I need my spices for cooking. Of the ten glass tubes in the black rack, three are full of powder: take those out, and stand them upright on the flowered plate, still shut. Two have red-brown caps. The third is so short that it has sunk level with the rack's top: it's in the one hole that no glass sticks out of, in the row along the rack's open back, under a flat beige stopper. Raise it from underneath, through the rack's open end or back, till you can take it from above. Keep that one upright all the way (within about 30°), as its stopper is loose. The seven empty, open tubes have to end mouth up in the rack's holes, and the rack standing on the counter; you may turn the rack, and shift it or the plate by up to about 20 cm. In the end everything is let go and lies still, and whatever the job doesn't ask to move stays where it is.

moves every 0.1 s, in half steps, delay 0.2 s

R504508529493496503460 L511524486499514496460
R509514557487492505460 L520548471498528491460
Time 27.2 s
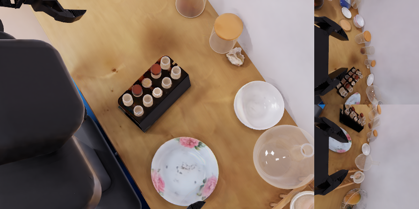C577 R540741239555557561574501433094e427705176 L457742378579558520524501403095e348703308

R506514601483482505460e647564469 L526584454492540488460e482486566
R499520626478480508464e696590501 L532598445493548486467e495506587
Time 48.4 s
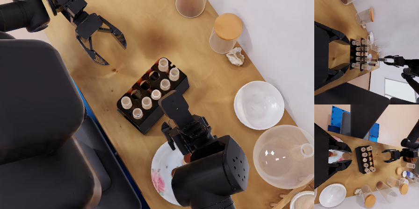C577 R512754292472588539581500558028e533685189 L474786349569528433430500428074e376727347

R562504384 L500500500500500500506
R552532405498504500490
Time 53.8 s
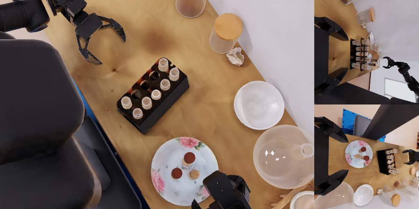C577 R534765253474589538582500557095e515668163 L474786349569528433430500428094e375727347

hold
hold
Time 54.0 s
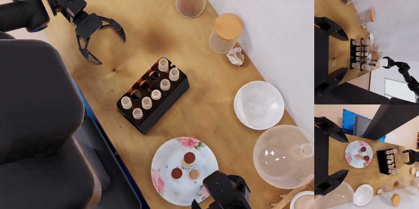C577 R534765253474589538582500557095e515668163 L474786349569528433430500428094e375727347

done
